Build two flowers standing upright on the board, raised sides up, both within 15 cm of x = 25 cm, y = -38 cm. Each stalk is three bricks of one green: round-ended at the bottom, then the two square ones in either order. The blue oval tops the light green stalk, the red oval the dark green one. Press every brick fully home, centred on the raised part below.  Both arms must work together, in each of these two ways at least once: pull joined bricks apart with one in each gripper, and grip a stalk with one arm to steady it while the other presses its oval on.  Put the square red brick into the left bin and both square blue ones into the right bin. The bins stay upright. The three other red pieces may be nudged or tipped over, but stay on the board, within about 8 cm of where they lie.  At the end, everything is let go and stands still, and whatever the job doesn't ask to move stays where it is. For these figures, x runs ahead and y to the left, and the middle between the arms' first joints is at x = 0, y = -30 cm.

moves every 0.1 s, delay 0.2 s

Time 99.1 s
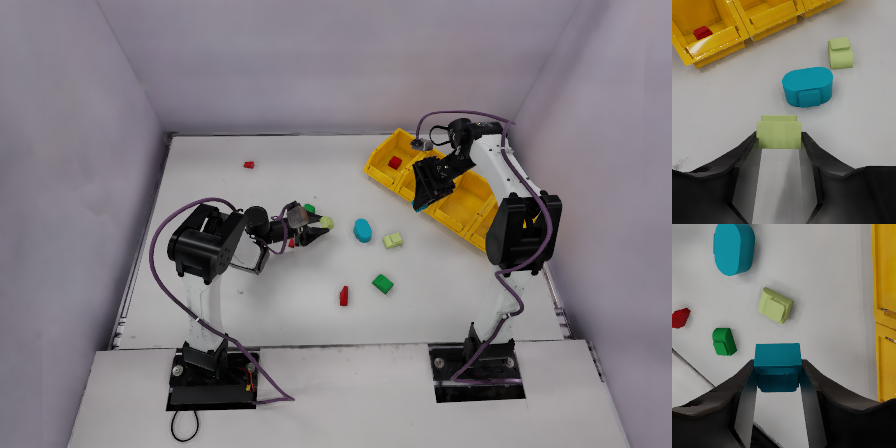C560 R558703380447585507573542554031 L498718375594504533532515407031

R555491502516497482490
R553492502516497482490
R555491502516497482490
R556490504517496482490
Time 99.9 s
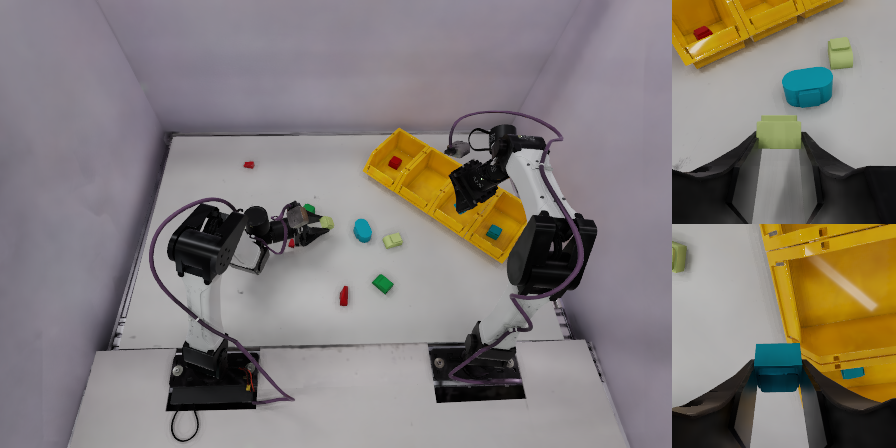C560 R586703379471592527579507561031 L498718375594504533532515407031

R544491505513497485490
R544490506513497485490
R546491507513497485490
R553494505513497484490
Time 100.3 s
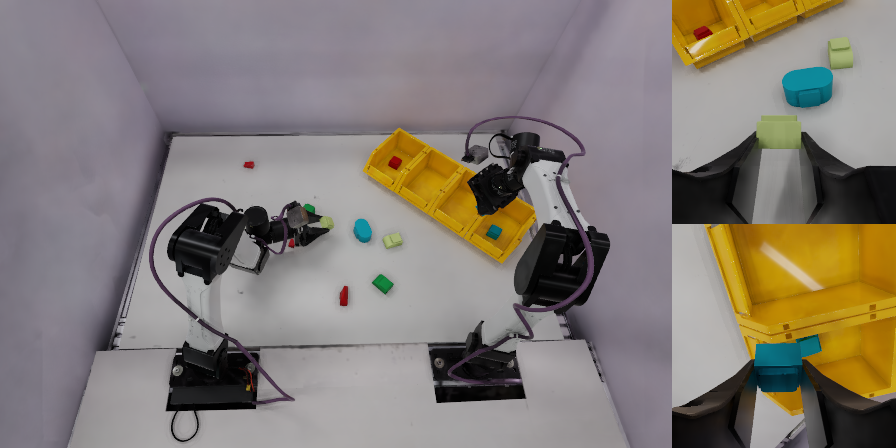C560 R600704379482591536578491562031 L498718375594504533532515407031

R545491504511498487490
R545495506511498487490
R544499508511497487490
R548505507512497486490
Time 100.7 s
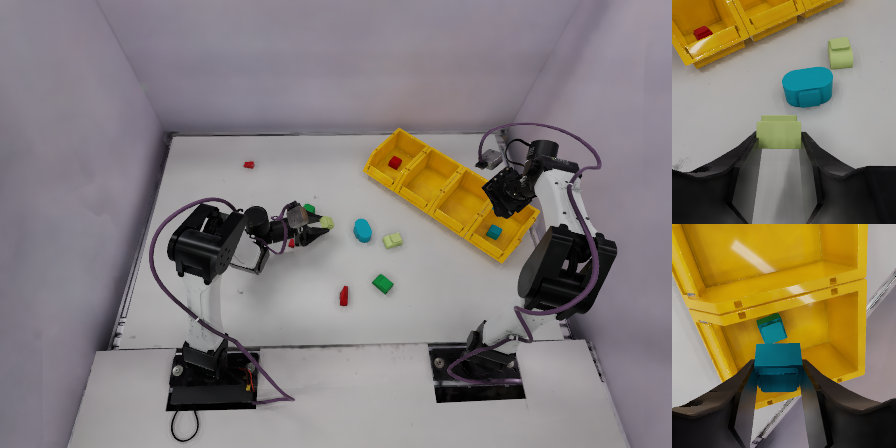C560 R612705380490590543576479561031 L498718375594504533532515407031

R539515509510498488490
R528520512509498490490
R516522515507498492490
R511521515506498493490
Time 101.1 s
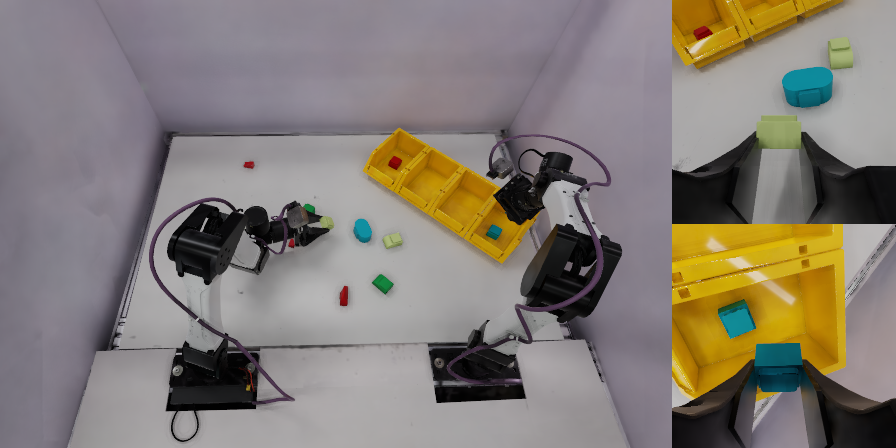C560 R623712380496587549574470561031 L498718375594504533532515407031

R510521514504499495490
R509518512503499495490
R508513511503500496490
R507511509503500496490
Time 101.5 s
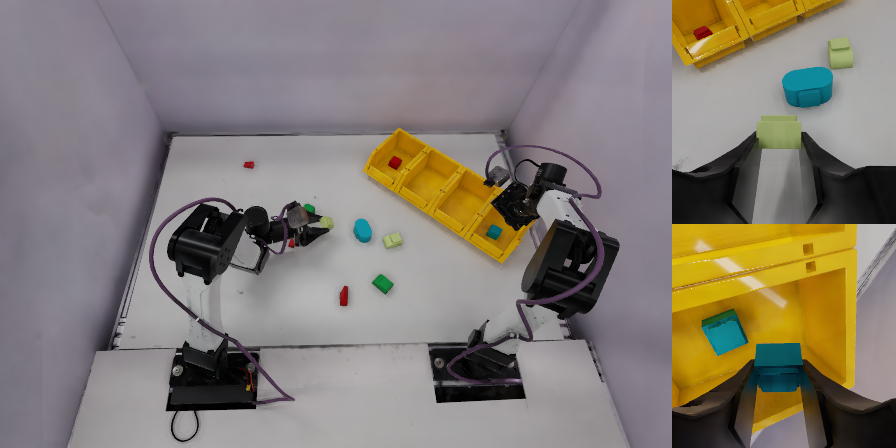C560 R624720382497586551572466560031 L498718375594504533532515407031

R506509507502500496490
R505509507501500496490
R505509506501500497490
R505509505501500497490
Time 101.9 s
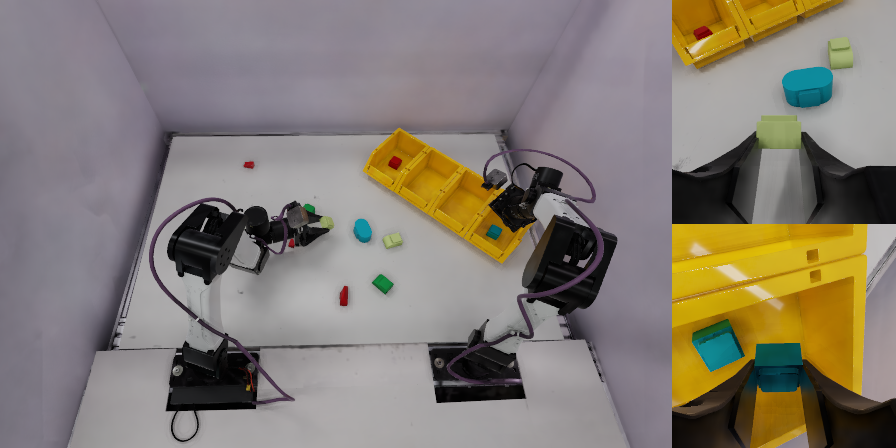C560 R625723383498585553572464560031 L498718375594504533532515407031

R505508504
R505505503
R505502503
R505501503
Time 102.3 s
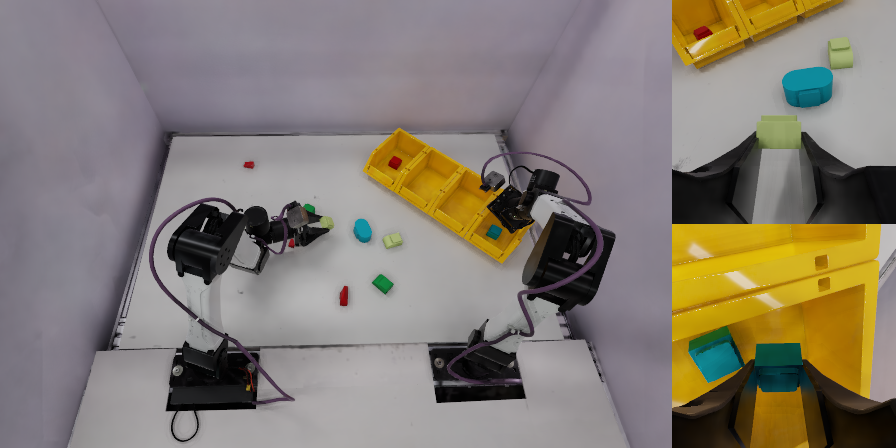C560 R625726384498585553572464560031 L498718375594504533532515407031

R504501502
R504501502
R504501501
R503501501
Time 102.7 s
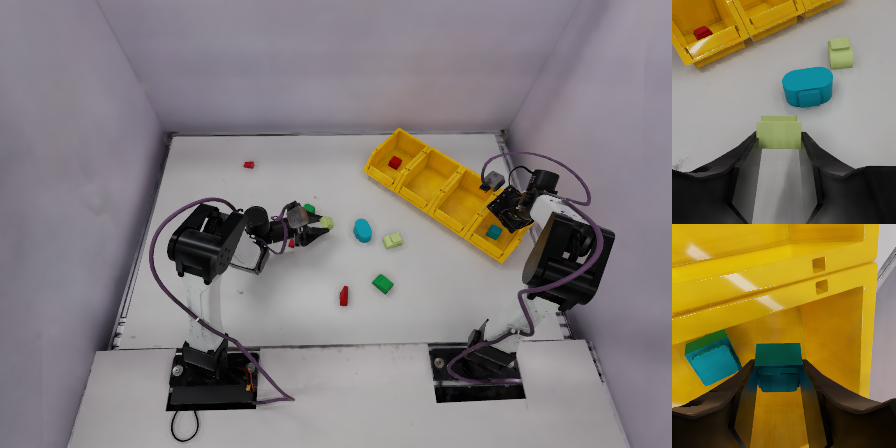C560 R626726385499584554571463559031 L498718375594504533532515407031

hold
hold
hold
hold
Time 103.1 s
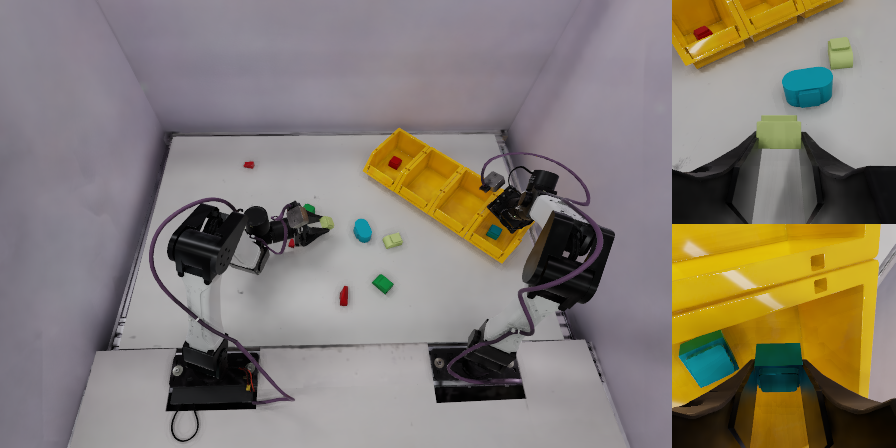C560 R626727385500584554571462559031 L498718375594504533532515407031

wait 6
R500499501500500500514
R500499500500500500512
R500499501500500500512
R500499500
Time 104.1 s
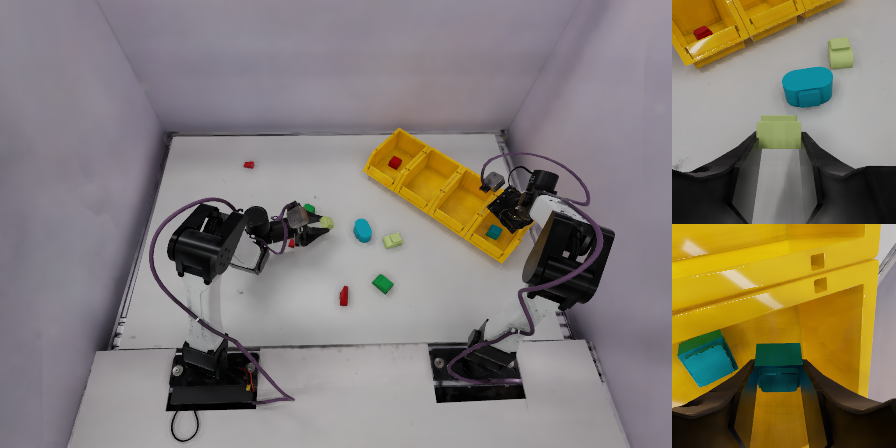C560 R626727385501584554571462559037 L498718375594504533532515407031

hold
hold
R500483498
R500468495
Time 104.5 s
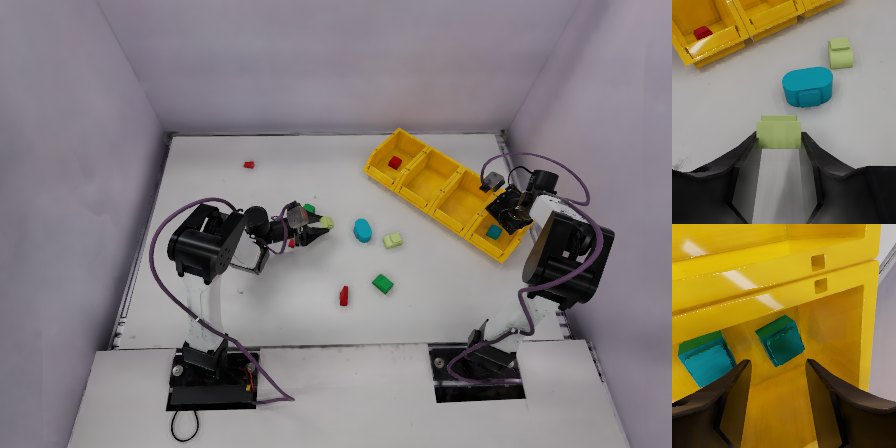C560 R626727385501584554571462559043 L498718375594504533532515407031

R496447492499500501500
R493430488499500502500
R478438487497500504500
R463456485494500507500
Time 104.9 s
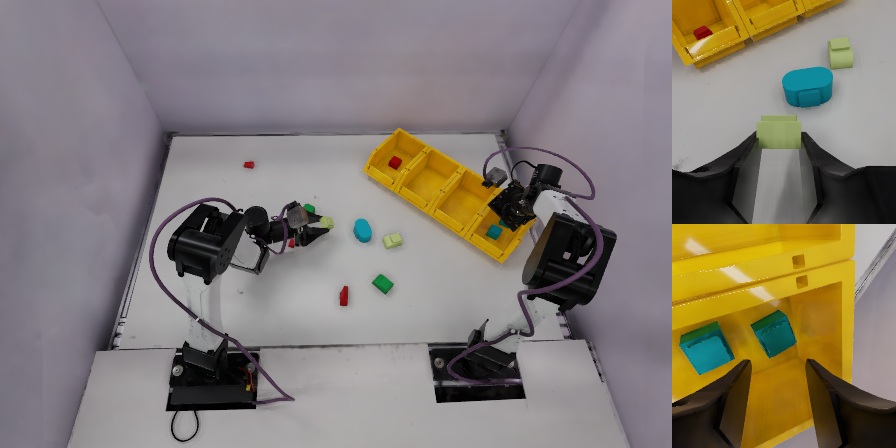C560 R626720385500585553571463560043 L498718375594504533532515407031

R450479482489501511500
R460494481489502510500
R464495483489505511500
R464495486490506511500
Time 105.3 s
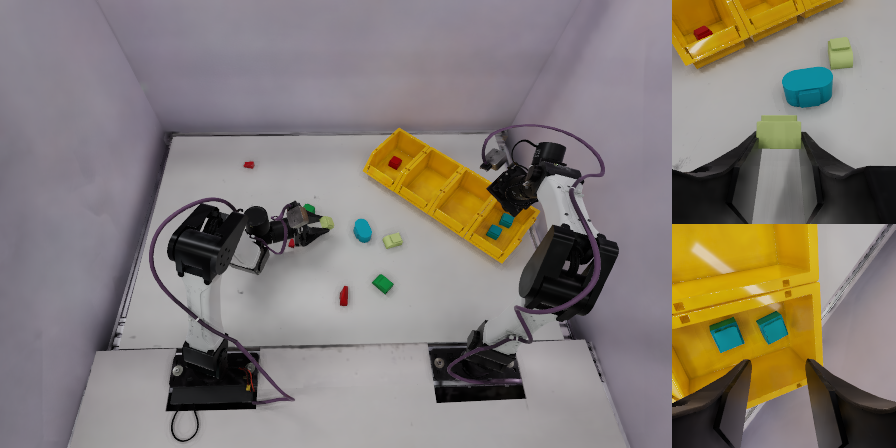C560 R617706385495586551570466563043 L498718375594504533532515407031

R456493489489506512500
R464496491491505510500
R463501490489505512512
R462504488487506513512
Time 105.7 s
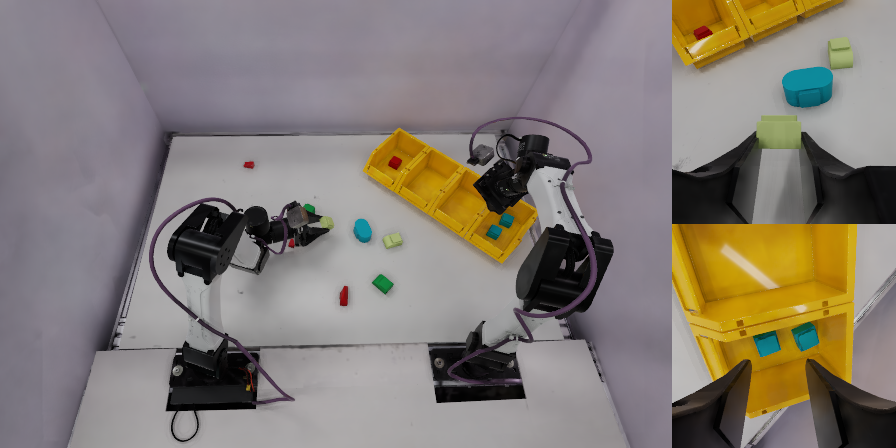C560 R606703384489589545572476565043 L498718375594504533532515407031

R454503490486505516509
R461501491489504513500
R460501490488504515500
R458501489487505515500
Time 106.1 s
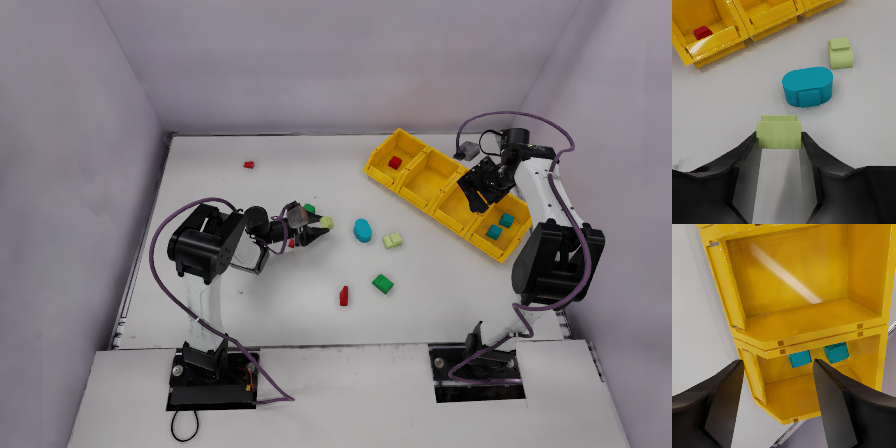C560 R595703383482591537575488565054 L498718375594504533532515407031

R452500491486505517500
R446501490484504518500
R446501489483504519500
R450500489483505519500
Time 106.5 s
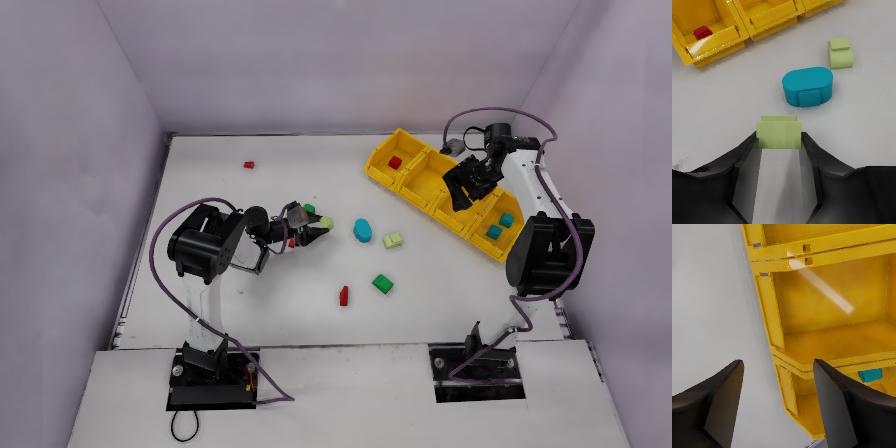C560 R583703383473592529576502565055 L498718375594504533532515407031

R449500488483505519500
R448499487482505519500
R448498488483504518500
R447498489483504518500
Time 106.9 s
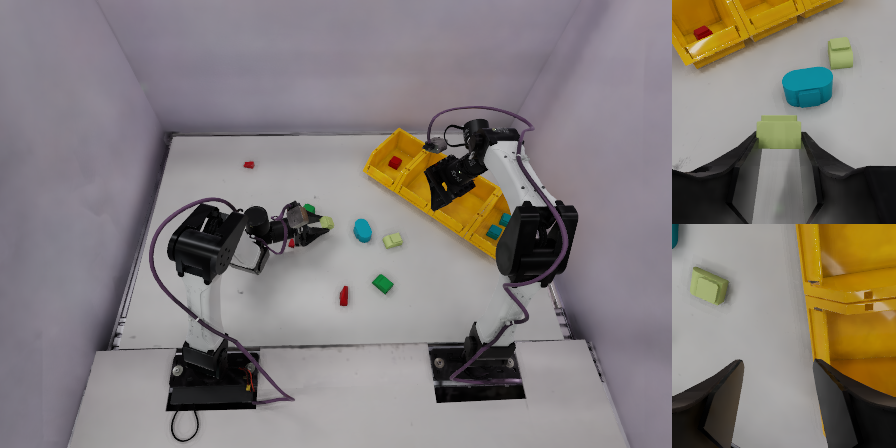C560 R569704383461590518575520562055 L498718375594504533532515407031

R447498488482504519500
R448497489482505519500
R448497489482505518500
R447496490483504518500
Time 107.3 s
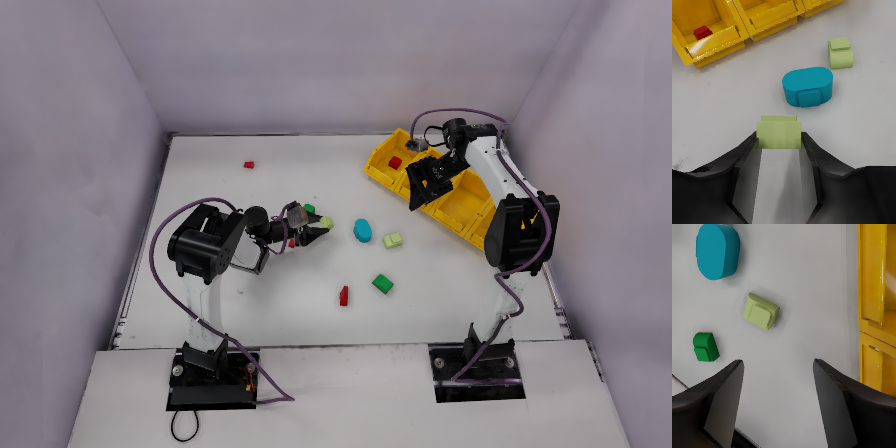C560 R554705382449586508572538558055 L498718375594504533532515407031

R446495490483504518500
R460494491486504515500
R460495493487504514500
R458495495488504514500
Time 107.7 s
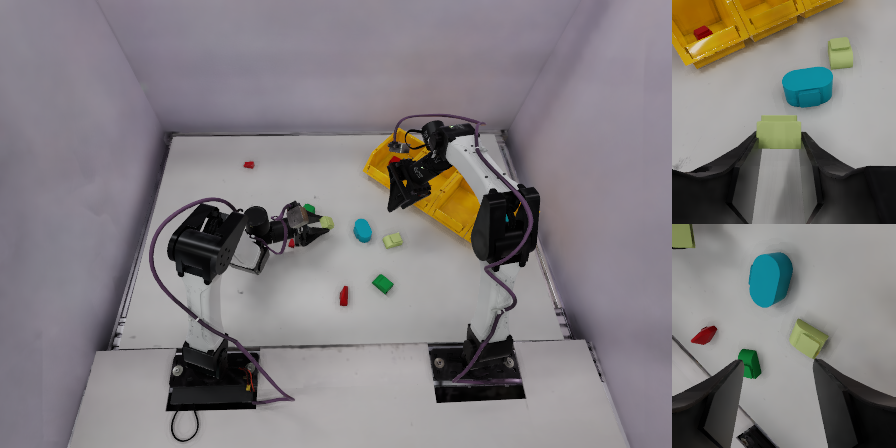C560 R540706380439579498567554551055 L498718375594504533532515407031

R451496497487503516500
R460496497489502514500
R459497497489503513500
R461496497490503512500
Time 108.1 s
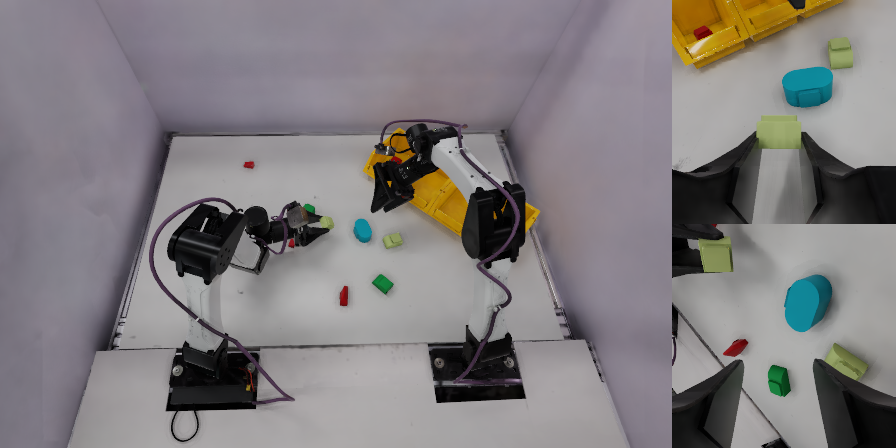C560 R528707379432572492562564545055 L498718375594504533532515407031

R459495498491503512500
R461496497491502512500
R467498497492502510500
R475499498493502509500
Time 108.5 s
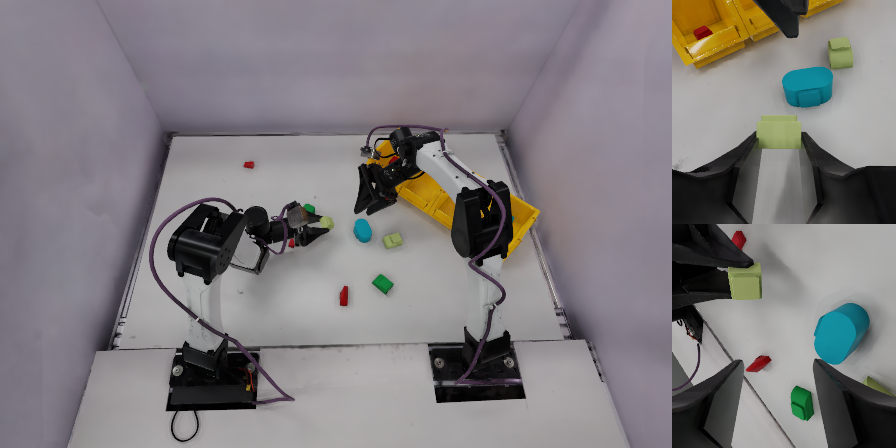C560 R518709379426567488558571539055 L498718375594504533532515407031

R480499498494502508500
R483500497495502507500
R486501495494501506500
R488503493494501505500
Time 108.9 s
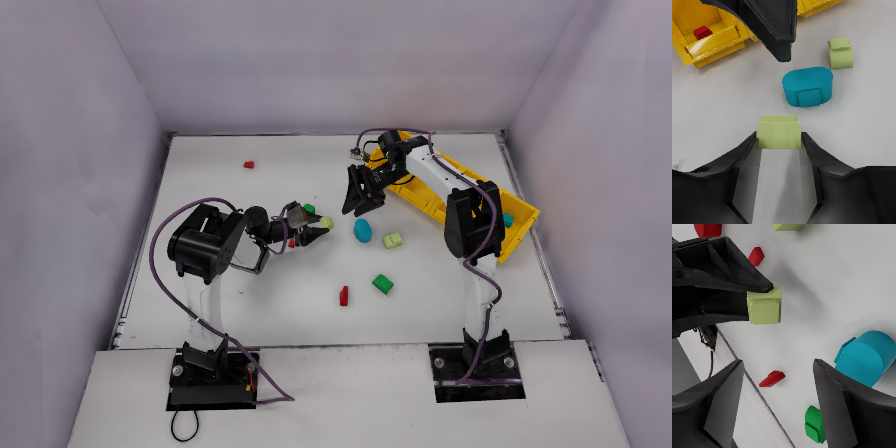C560 R511710379423562487555575537055 L498718375594504533532515407031

R489503493493500504500
R489504492493500504500
R490504492493500504500
R492501493494500504500
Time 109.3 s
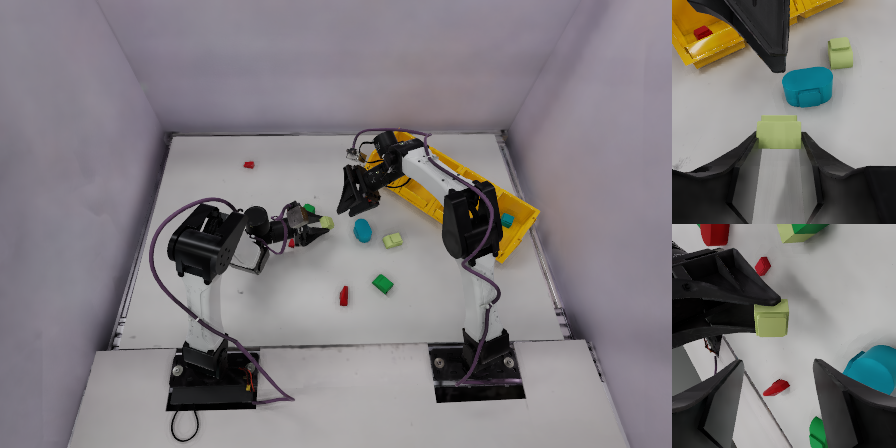C560 R507711379422561487554576536055 L498718375594504533532515407031

R495499494495500504500
R498500494495500503500
R498500493495500503500
R499500493494500503500
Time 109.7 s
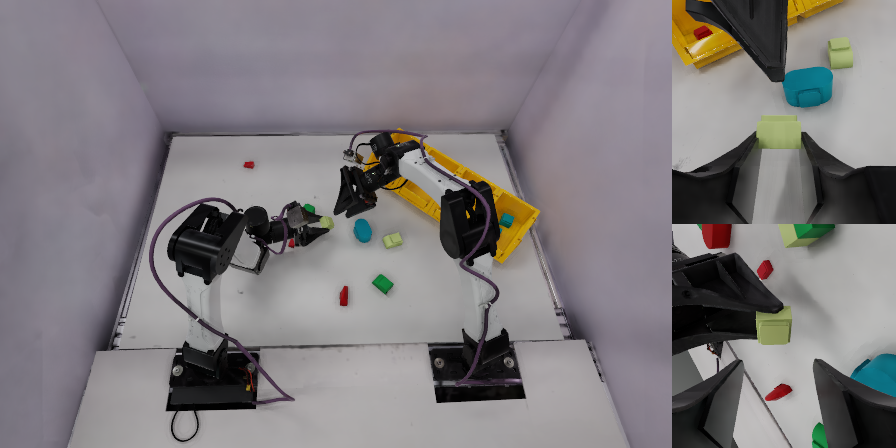C560 R506711379421560487553577536055 L498718375594504533532515407031

R499500493494500503500
R499500493495500502500
R500500495496500502500
R500501497
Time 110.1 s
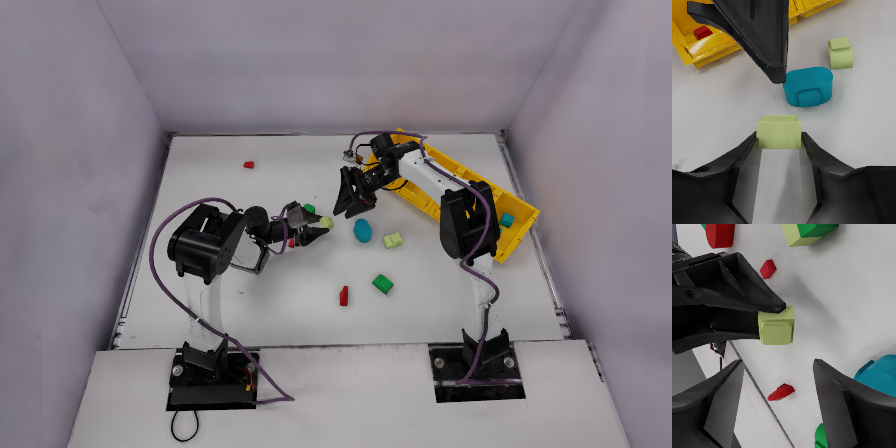C560 R505711378420559486552578534055 L498718375594504533532515407031

hold
hold
hold
hold
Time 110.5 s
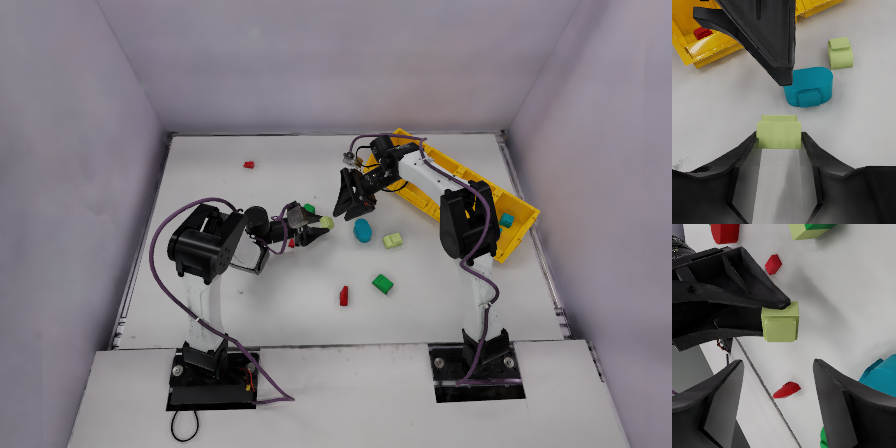C560 R505711377419557484551580531055 L498718375594504533532515407031

R494506499
R488511498501501500500
R487512497
R484511497
R485508500
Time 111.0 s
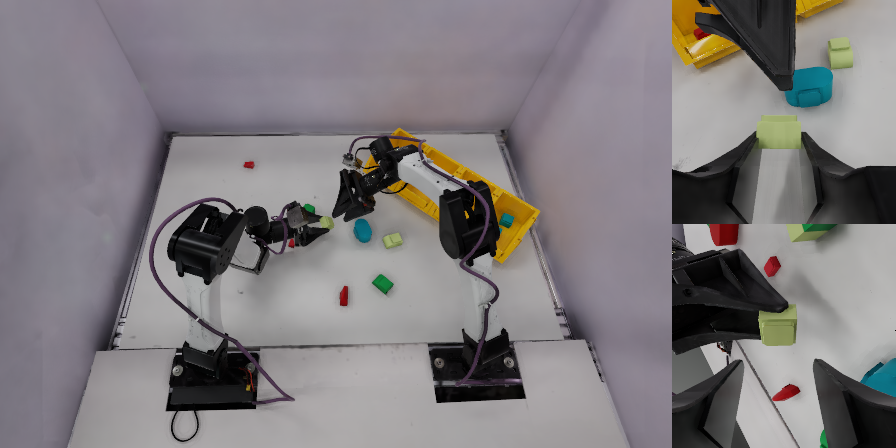C560 R504713376419557484551581531055 L498718375594504533532515407031

R487507502
R489508502
R491508502
R492508502
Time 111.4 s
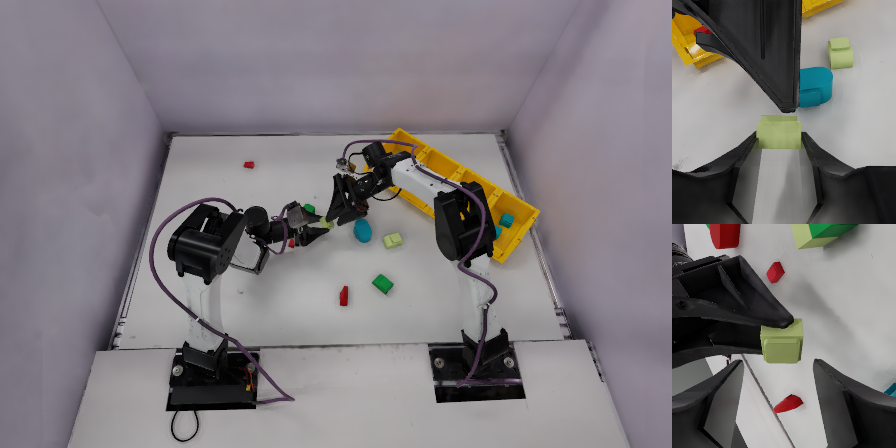C560 R500715375419556484549581531055 L498718375594504533532515407031

R492508501
R492508501
R494508501501502498500
R496506502501502498500
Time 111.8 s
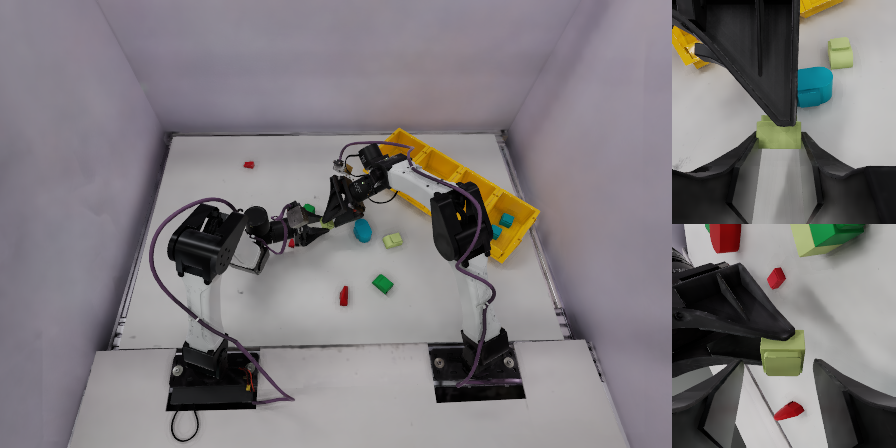C560 R497716375418555484549582531055 L498718375594504533532515407031

R498505503502502497500
R499503503502501497500
R499503503503501497500
R499503503503501497500
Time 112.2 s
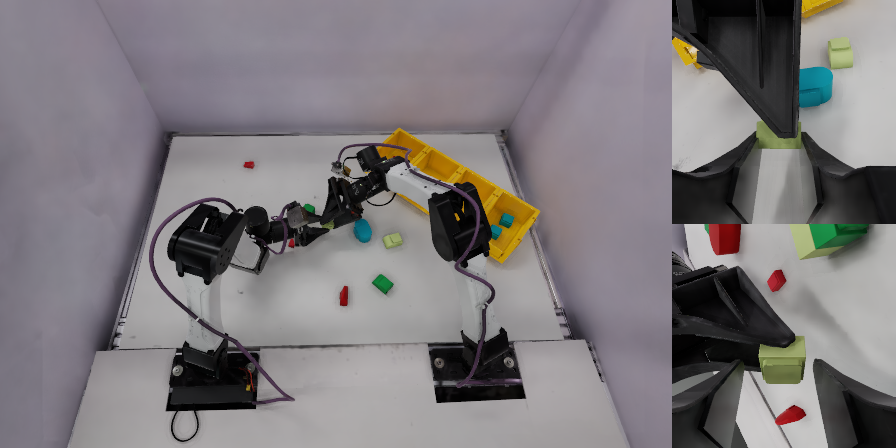C560 R496717374418555484549582530055 L498718375594504533532515407031

R499503503502501498500
R499502503
R500501503
R500500502
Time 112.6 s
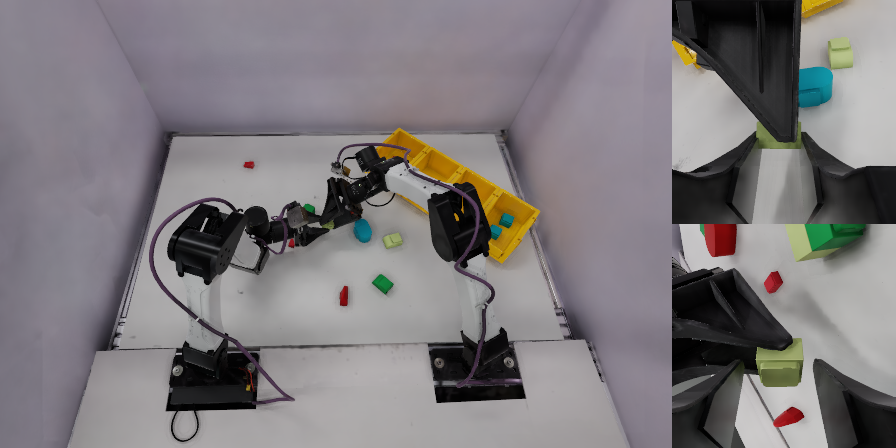C560 R496718375419556485550581530055 L498718375594504533532515407031

hold
hold
hold
R500499501500500500460
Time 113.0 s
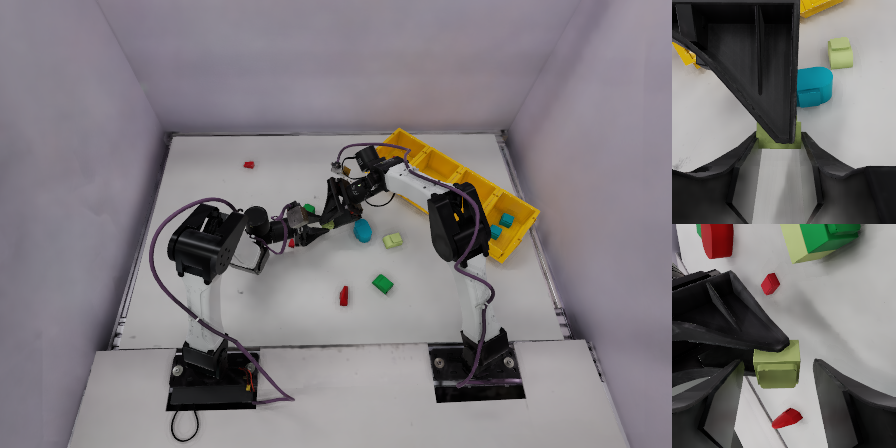C560 R496718375419557485551580531055 L498718375594504533532515407031

R500499501500500500460
R500499501500500500460
R500498501500500500470
R500498501501500500470
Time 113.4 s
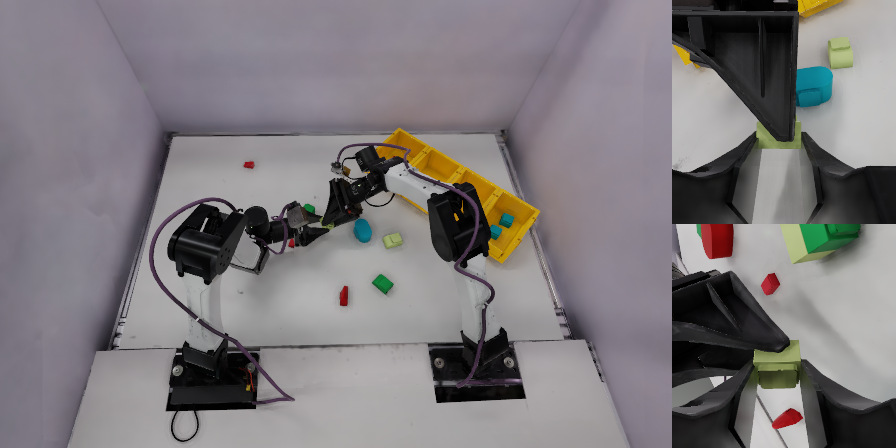C560 R496719375419557485551580530031 L498718375594504533532515407031

R500498501501500500470
L500499500500500500520
L500499500500500500520
L500499500500500500519
hold
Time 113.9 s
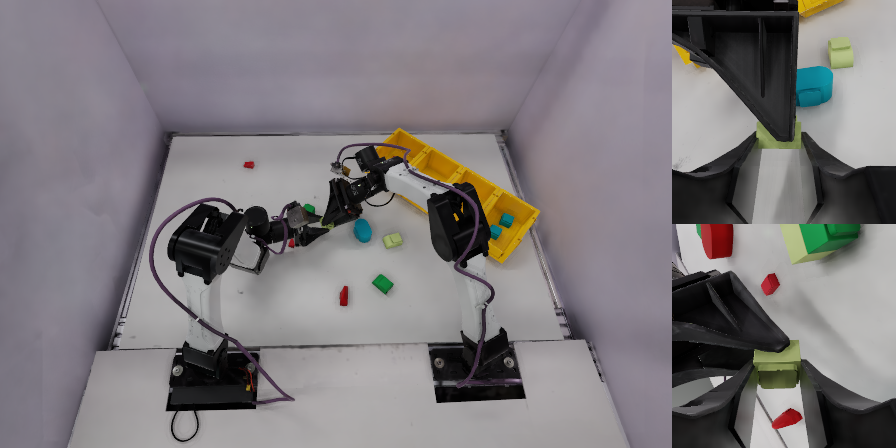C560 R496719375419557485551580531031 L498718375594504534533515407039

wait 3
R512491501 L487499496
R523483503 L474498492
R537477504501500495490 L467498490498496502500
R545471505503501490490 L468492491498493503500
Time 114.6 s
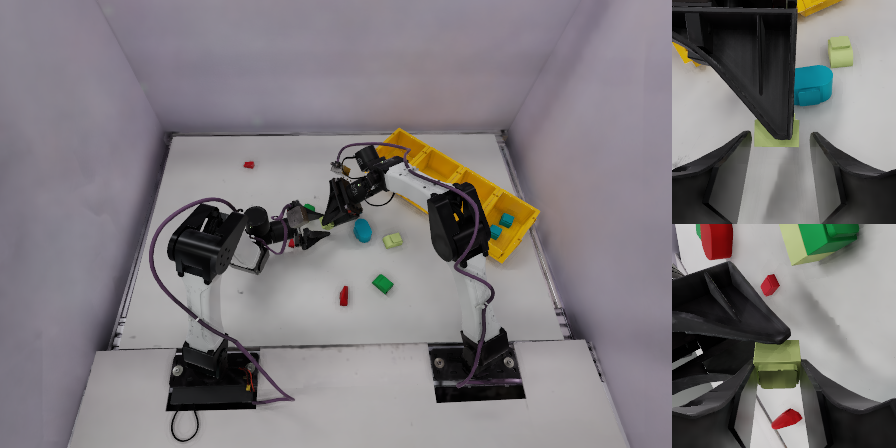C560 R496719375420558485552580530031 L497719374594505534533514407050

R542470504504501489490 L480486493500495503500
R542473497505500484490 L486489496498491504500
R543479492505500480490 L485497500494486506500
R545486489505500476490 L482503501489481508500
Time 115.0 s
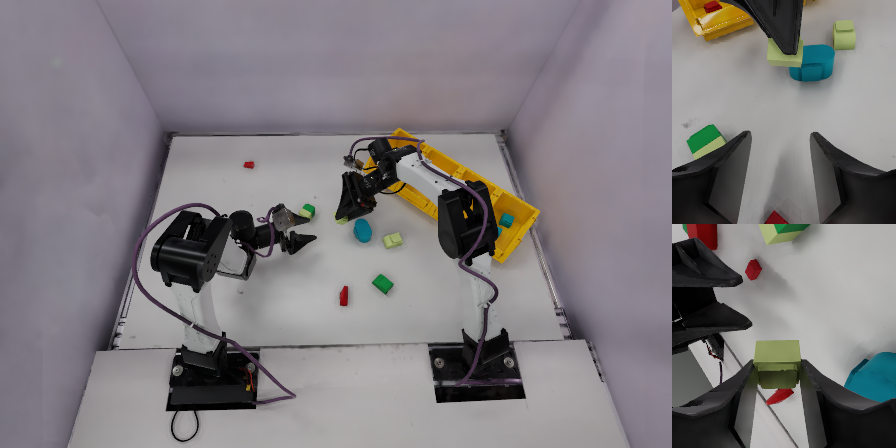C560 R507715378424564487559575529031 L488718372591508540539511408050

R548490489505501474490 L482502503489480509500
R548492489506501473490 L483503505488479509500
R548493491506502472490 L484507503487479510500
R549494491506502472490 L485511501485478510500
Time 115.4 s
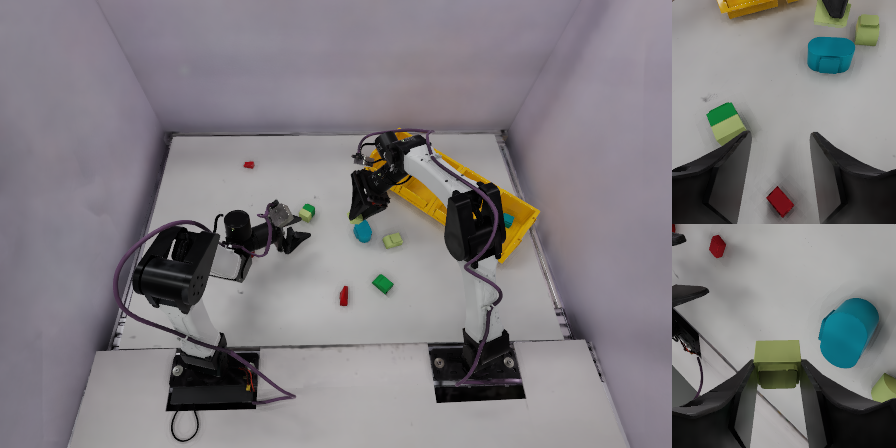C560 R516713376439579490573561531031 L483716372583517553553506416050

R549496491506502472490 L484511501485478510500
R550499490506502471490 L482510502485477509500
R551502489505503471490 L482508503485477509500
R551510487504503472490 L483505507486477508500
